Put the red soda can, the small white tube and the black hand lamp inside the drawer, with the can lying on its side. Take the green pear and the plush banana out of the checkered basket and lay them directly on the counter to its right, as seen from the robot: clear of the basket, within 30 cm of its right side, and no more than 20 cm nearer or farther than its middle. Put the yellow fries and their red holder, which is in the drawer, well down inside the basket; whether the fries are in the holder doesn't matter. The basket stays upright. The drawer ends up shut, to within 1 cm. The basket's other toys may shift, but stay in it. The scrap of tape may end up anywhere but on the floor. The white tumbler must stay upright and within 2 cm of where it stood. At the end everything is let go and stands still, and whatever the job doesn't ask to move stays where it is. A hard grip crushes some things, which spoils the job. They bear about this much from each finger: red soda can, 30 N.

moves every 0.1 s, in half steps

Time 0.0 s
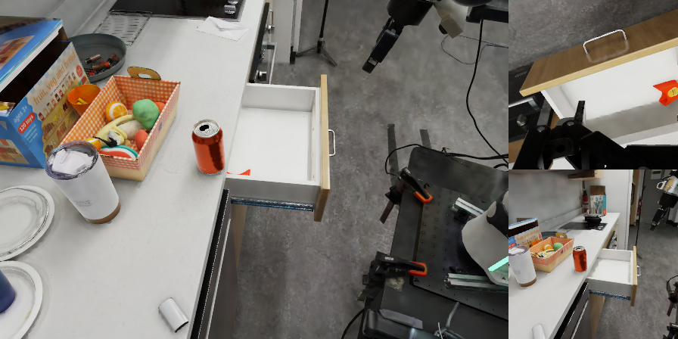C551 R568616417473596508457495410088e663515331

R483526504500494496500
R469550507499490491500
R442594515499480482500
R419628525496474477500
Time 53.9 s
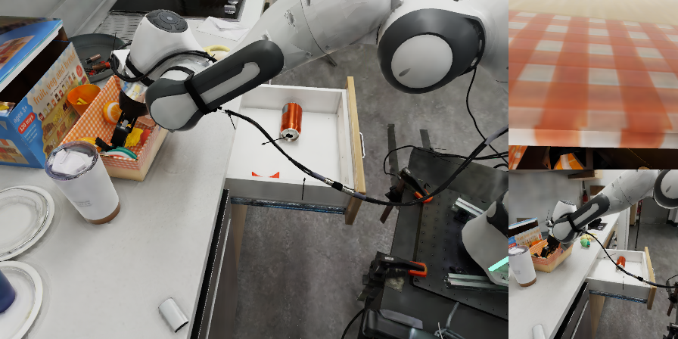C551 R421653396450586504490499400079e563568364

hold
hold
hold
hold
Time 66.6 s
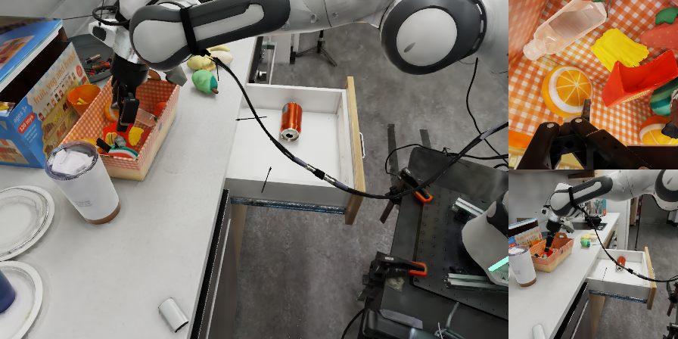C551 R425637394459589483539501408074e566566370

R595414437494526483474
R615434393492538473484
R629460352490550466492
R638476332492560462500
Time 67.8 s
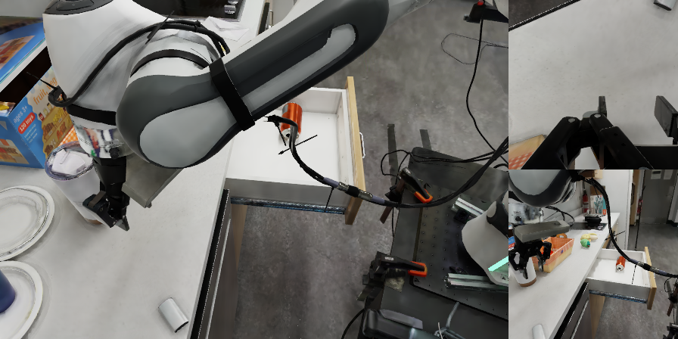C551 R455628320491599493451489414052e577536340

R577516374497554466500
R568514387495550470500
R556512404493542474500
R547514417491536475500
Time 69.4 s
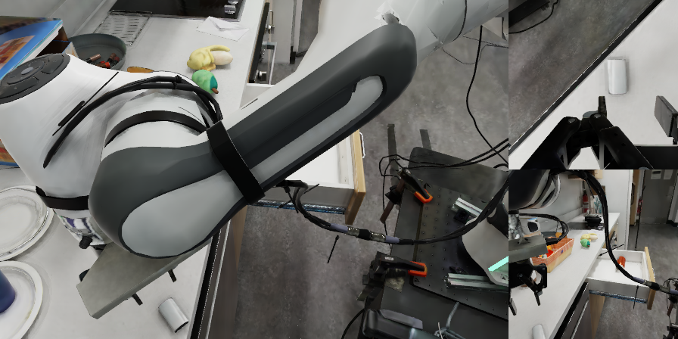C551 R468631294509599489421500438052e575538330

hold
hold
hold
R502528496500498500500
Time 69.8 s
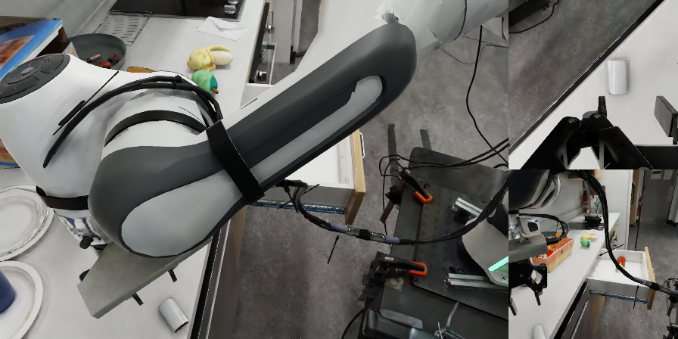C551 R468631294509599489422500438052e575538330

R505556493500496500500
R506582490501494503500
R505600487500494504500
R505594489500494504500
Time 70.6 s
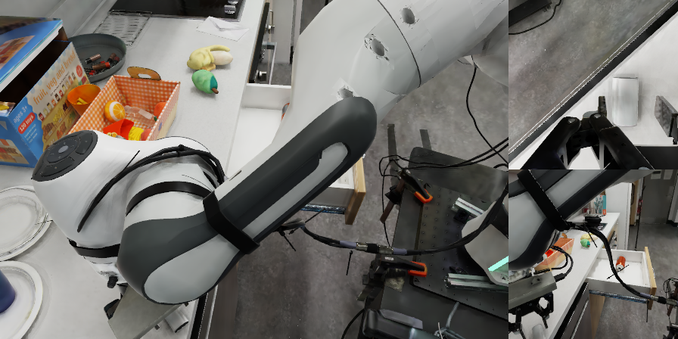C551 R470652291512599488425501434052e571544328

R502538501503498508500
R502526501503500508500
R501516503503500508500
R500508504503500508500
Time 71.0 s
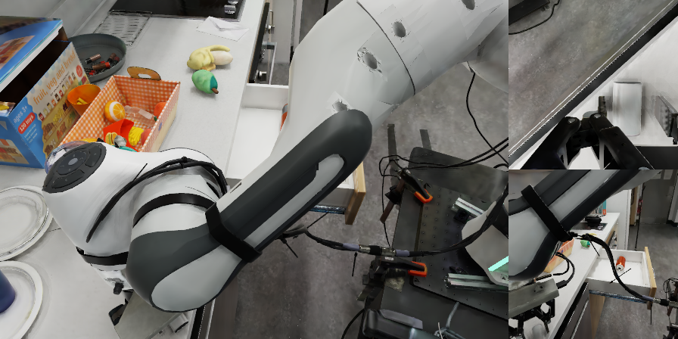C551 R470655291512599488425501434052e570545328

R500504504504500506500
R500504504504500506500
R500504504504500506500
R500504504504500506460
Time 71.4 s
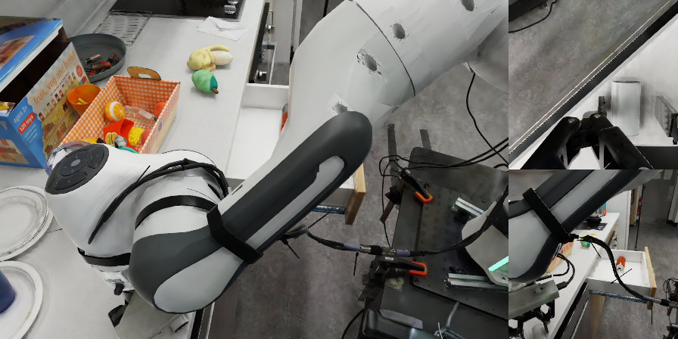C551 R470656291510599488425500434050e570545328

R504502506503500503460
R505498504504500502460
R506498502502500501461
R504500502502502501470
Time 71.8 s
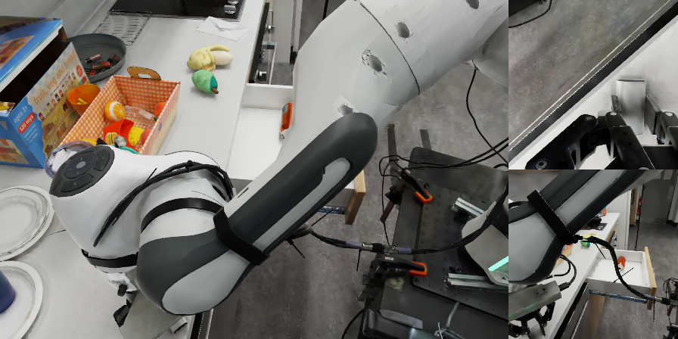C551 R470656291509599489425499434028e571544328

R502500501500502500472
R502500501500502500472
R502500501500500500472
hold
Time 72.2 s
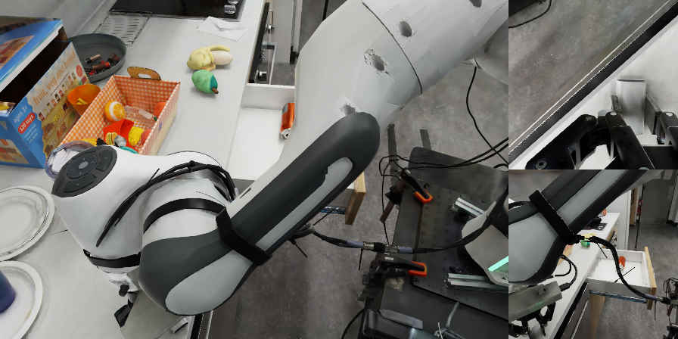C551 R470656291509599489425500434028e571544328

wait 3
R498472499
R498444499
R502416505
R508396512501498498490
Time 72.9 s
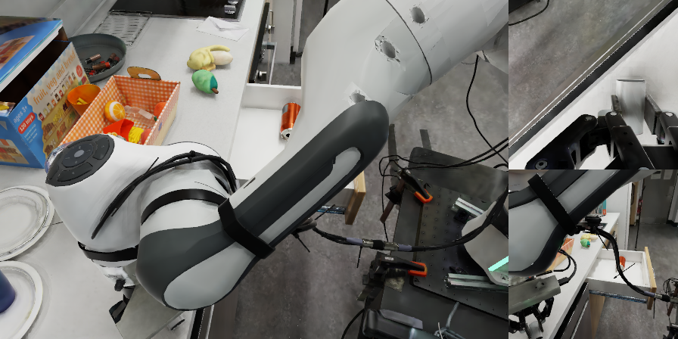C551 R469650292507599490425498434028e573541329

R524412538501492498490
R537436563501486498490
R557476603501474498490
R575504634503466499490
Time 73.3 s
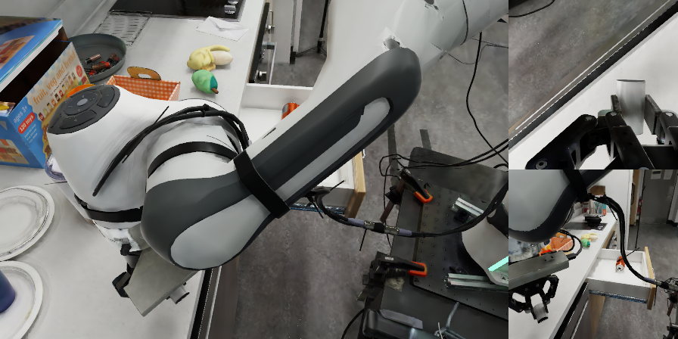C551 R473641301507599491429499429028e579534332

R584520655501460503490
R587526663501456507490
R589524664501454509490
R592522661501454509490
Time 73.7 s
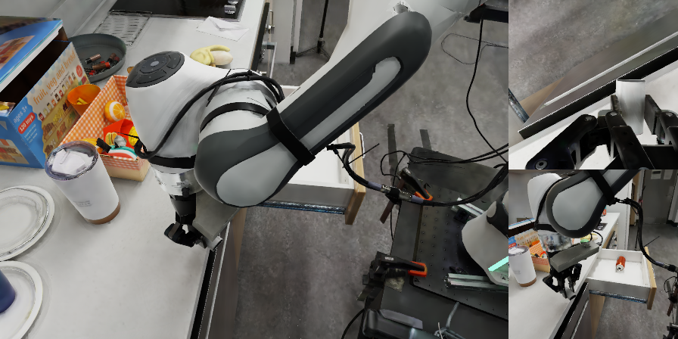C551 R484647327506600494444498417028e587527339

R587518652503456510490
R580516643503458510490
R570514626503460510490
R560512613501464509490
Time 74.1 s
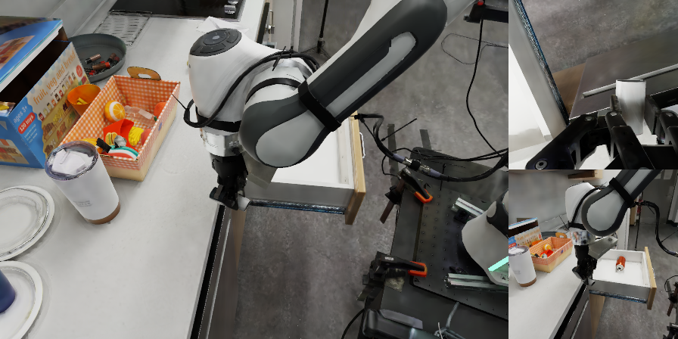C551 R496651349504600496461498408028e594523345

R547514601501466509490
R535516594501468509490
R526528612501466509490
R520540631503462510490
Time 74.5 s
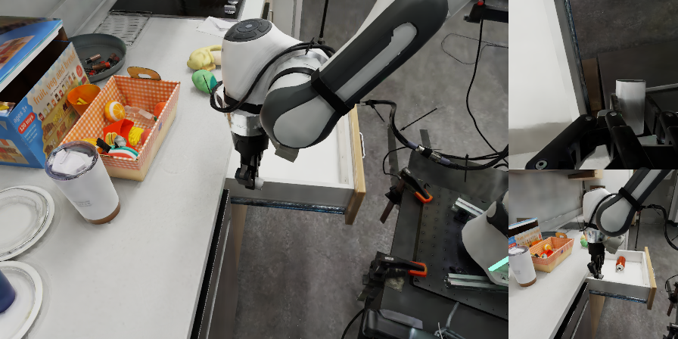C551 R503655365501600497475498403028e597521349

R515550655503458510490
R509562668503456510490
R504568666503456510490
R500570660501458509490
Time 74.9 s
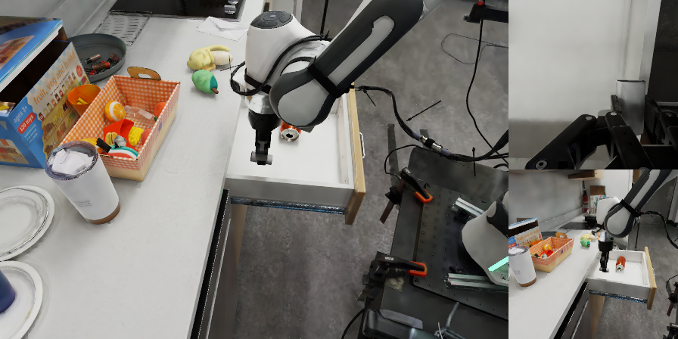C551 R509663389497600499495499400028e596524357

R489582632501464507490
R477592609501470507490
R467606571500478504490
R461616542498484504490
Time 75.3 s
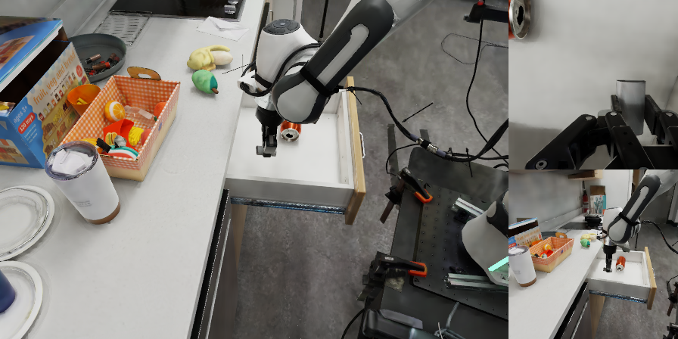C551 R511676404495600499507499400028e591531366

R458608524498490504490
R458598518499492502490e436576530
R462576519501494503490e448564522
R462558519
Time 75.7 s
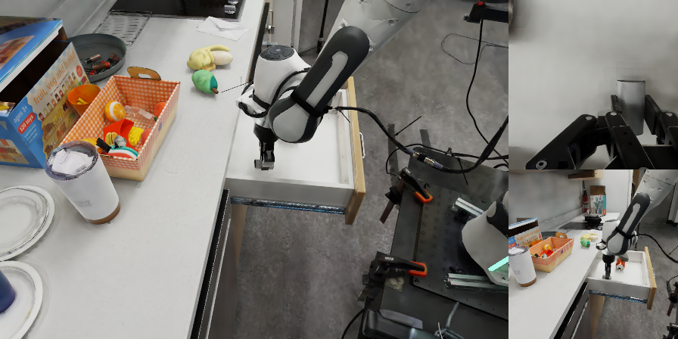C551 R510689404495600498509499400028e584539370

R465534518
R469518518
R472510517501496503516
R474506517501496503516
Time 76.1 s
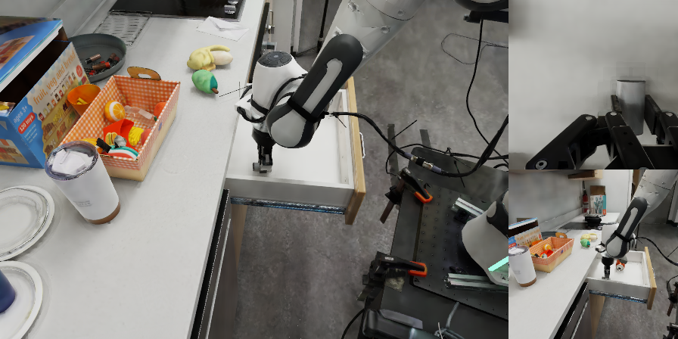C551 R509692404494600499510499400031e582542371

R474508515499498502516
R476508516499498502509
R480508511
R484508508
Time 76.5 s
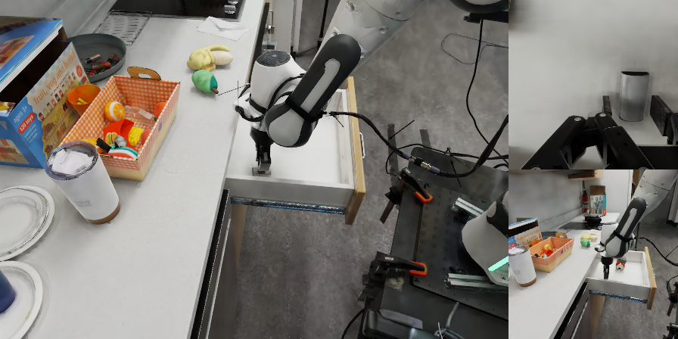C551 R507692406494600499510500401044e581542371

R486508507
R489506506
R492506503
hold
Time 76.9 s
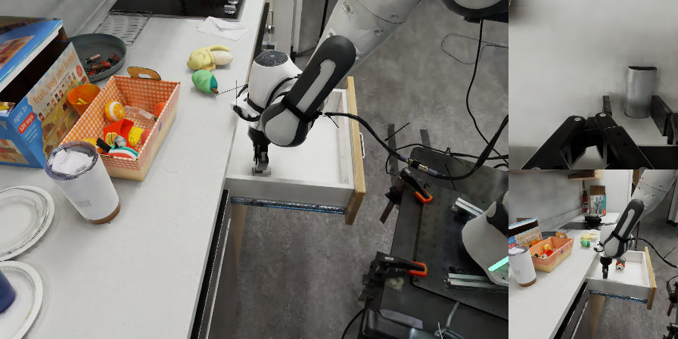C551 R505693407493600499511500401044e580544372

hold
R503498497
R505496498
R505496498
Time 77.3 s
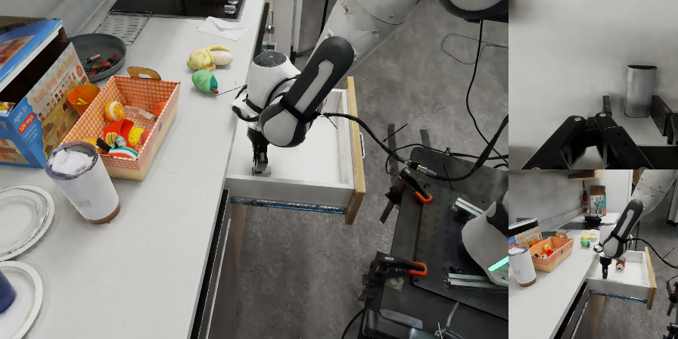C551 R505694407493600498511499401044e580544372

R504496500
R503496499
R503496499
R503496499
R503496499
R503468499
R504440500
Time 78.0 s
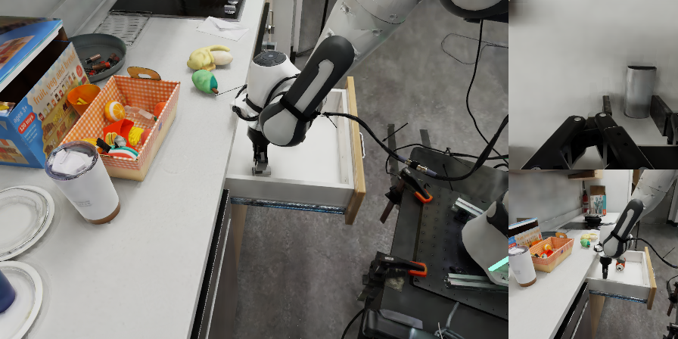C551 R505692407494600498511499401044e581543371

R520402489501502498536
R538372476500504496536
R573368443498510488533
R604374415498516484525
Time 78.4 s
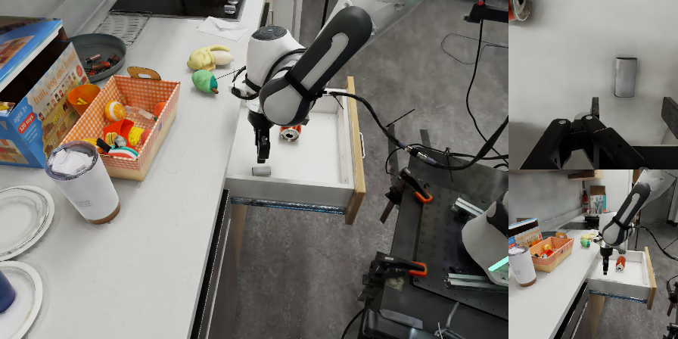C551 R508677404497600497509498400068e588533366

R625396385498520480516
R637416366498524478507
R641438355499524476500
R640452352501526477500
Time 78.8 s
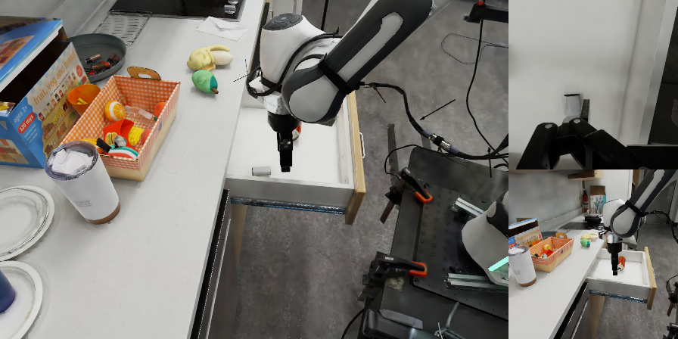C551 R525664385509599494500494400080e600521354

R637464350501526477500
R632470351501524477500
R628476349503524477500
R624480350502524479500
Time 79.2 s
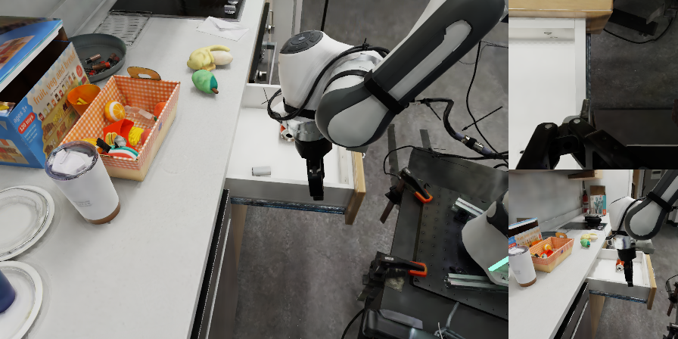C551 R542661361522597491489493401080e611515345

R623484352502526479500
R622484355502526479500
R618484358504526480500
R617484362504524480500
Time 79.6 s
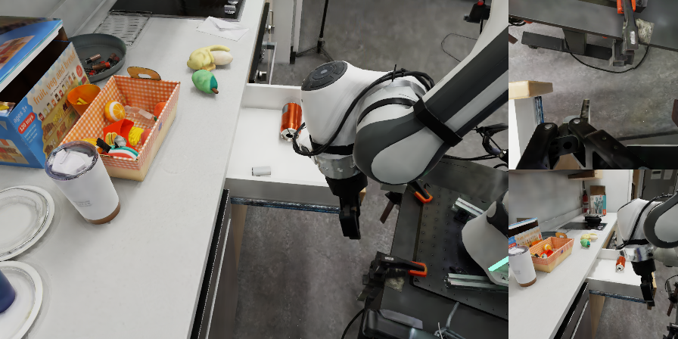C551 R559659337533593485477493403080e620512337

R610484372506522481500
R603484384508522481500
R589486403508520486500
R580486414507520488500
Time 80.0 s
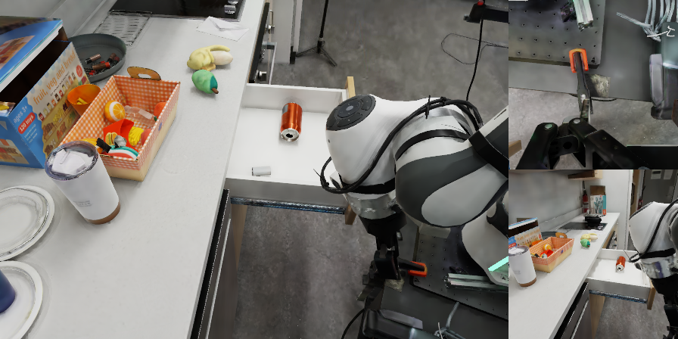C551 R574657316542589481469495405080e628511332

R568488433506518490500
R559490446508516490500
R546494462507514492500
R535496473509512495500
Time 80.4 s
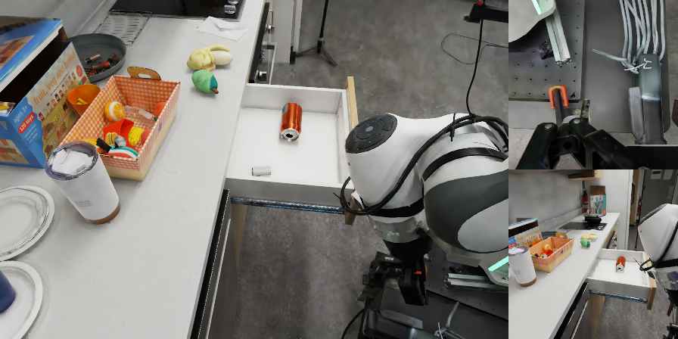C551 R582655306546586478464496407080e633511330

R523498490507510499500
R514500502508508501500
R510502508508506501500
R506502511508506501500
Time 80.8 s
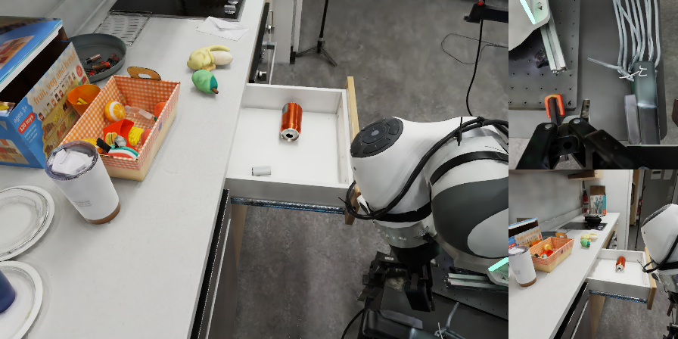C551 R583654304547586478462496407080e634511330

R506502511508506501500
R506504511508506501500
R504502510508504501500
R503502510506502502500
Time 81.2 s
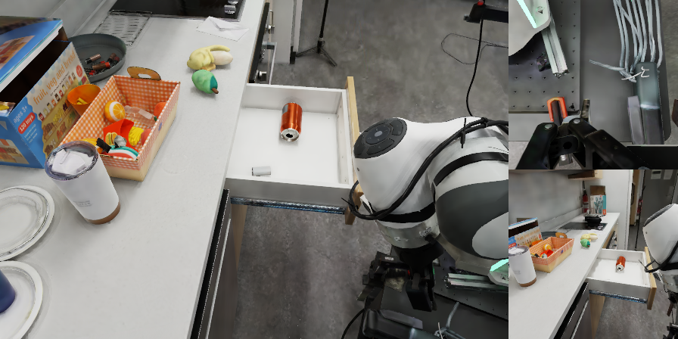C551 R584655304547586479460499408080e635511330

R499502508
R497502507
R495504507
R495504507
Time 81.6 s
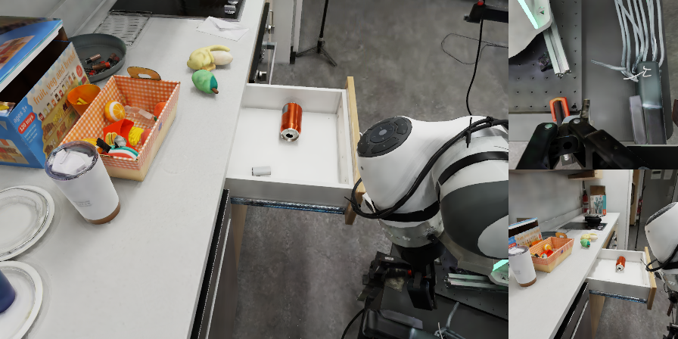C551 R585654305546586479460499408080e637511330

R496504505
R497504503
R497504503
R497504501
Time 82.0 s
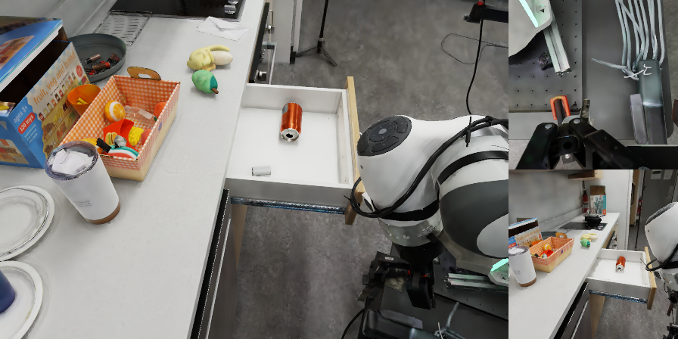C551 R584654305545587479460499408080e637511330

R499504502
hold
hold
hold
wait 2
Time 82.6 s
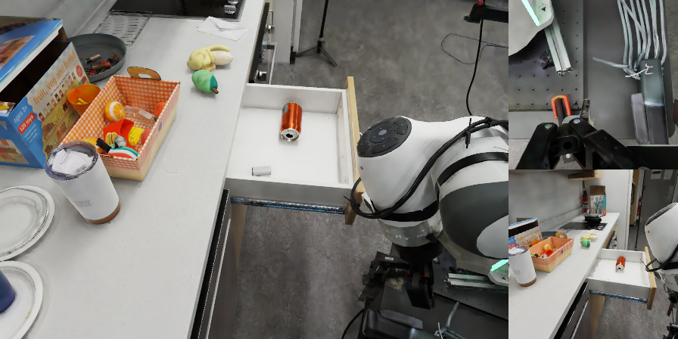C551 R584655306546587480460500408080e636511330

hold
hold
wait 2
R484524487504498510500
R470550477509498521500
